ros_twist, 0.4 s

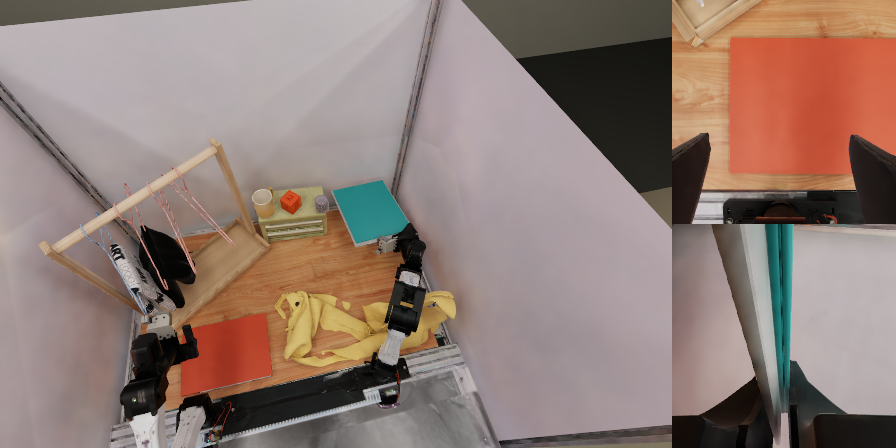R 475 -544 184, 98 -7 -16, 16 -2 99, 7. L 173 303 282, 76 0 -65, 1 -100 0, 87. Camera -198 -96 1334, 54 -12 -83, -22 -98 0

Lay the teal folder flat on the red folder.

right_twist: {linear: {x: -0.007, y: 0.006, z: 0.036}, angular: {x: -0.01, y: -0.05, z: -0.01}}
right_gripper: {position: 0.000}
left_twist: {linear: {x: 0.000, y: 0.000, z: 0.000}, angular: {x: 0.00, y: 0.00, z: 0.00}}
left_gripper: {position: 0.087}
